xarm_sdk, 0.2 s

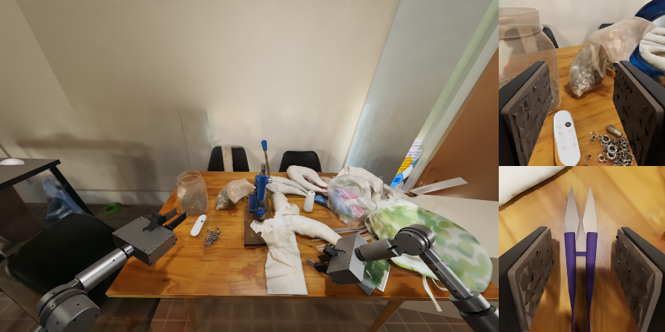R 407 -266 28, 31 40 -86, 79 -62 0, 36. L 479 252 197, 90 -41 -17, -41 -91 0, 36. Base. Camera 75 1 632, 87 0 -50, 0 -100 1
right.set_servo_cartesian([406.6, -266.1, 27.6, -180.0, -30.2, 51.8])
right.set_gripper_position(394)
left.set_servo_cartesian([479.4, 252.1, 197.4, 178.7, -80.4, -23.1])
left.set_gripper_position(390)
base.move(0.0, 0.0, 0.0)

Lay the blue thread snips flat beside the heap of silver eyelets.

right.set_servo_cartesian([407.4, -266.0, 24.6, -180.0, -30.2, 51.8])
right.set_gripper_position(395)
left.set_servo_cartesian([479.4, 252.0, 197.4, 178.3, -80.5, -22.8])
left.set_gripper_position(373)
